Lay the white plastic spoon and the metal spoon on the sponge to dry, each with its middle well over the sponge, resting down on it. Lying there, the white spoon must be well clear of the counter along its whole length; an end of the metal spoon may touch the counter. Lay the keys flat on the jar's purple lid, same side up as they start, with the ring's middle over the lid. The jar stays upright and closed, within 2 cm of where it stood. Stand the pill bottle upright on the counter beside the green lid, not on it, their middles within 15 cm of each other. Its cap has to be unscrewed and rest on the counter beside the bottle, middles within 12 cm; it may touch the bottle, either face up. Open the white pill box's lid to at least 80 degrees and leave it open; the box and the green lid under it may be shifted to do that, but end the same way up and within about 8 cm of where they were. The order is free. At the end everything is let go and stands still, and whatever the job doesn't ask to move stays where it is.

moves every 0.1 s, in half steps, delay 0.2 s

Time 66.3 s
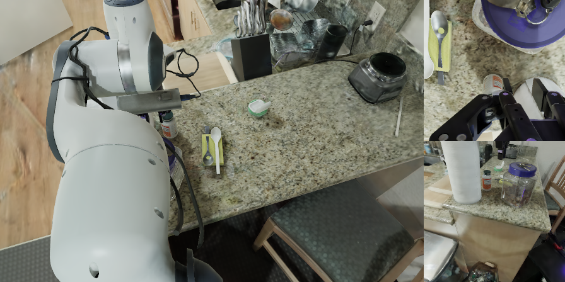C557 R464656366498600500403498477030e482582247

R509528573500448496500
R506526567500454496500
R505522557499462495500
R501514540499474495500
R502510532499478495500
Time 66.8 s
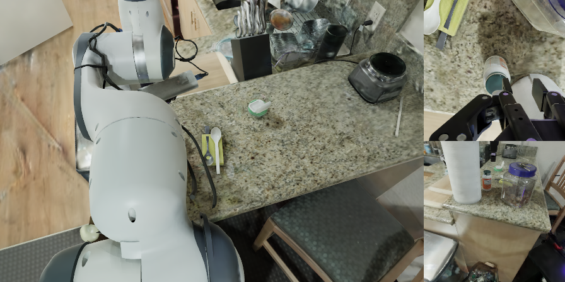C557 R466661378497600501415498448030e485587257

R502508524497480493500
R501508522497480493500
R502510520497480493500
R502510520497482493500
R503512518497482493500
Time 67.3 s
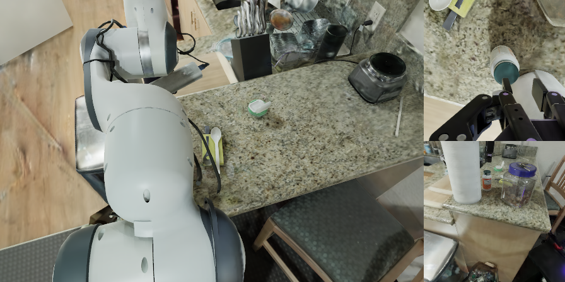C557 R466662383497600501422498438030e486590263

R502510515497484493500
R501508510497490493500
R500506504495494492500
R500504500495496492500
R500504500495496492500
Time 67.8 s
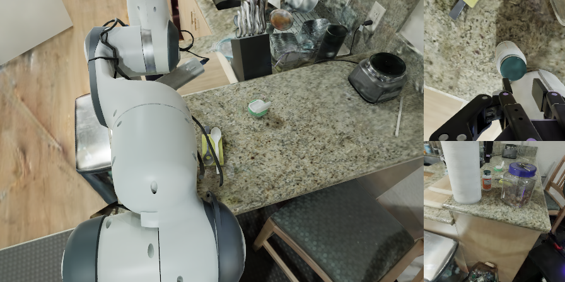C557 R467663386497600501426498433030e486591265

R501504498498496492500
R501504498498498492500
R499504497497498493500
hold
hold
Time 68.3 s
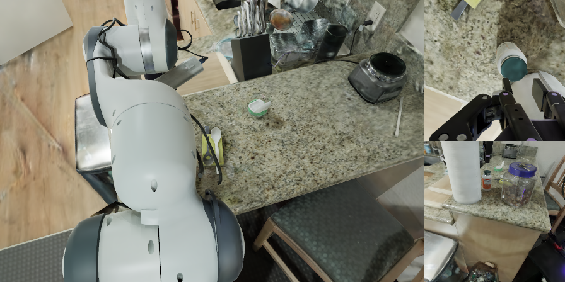C557 R466664385499600500428500431030e486592266

R505500503
R506500501
hold
hold
hold
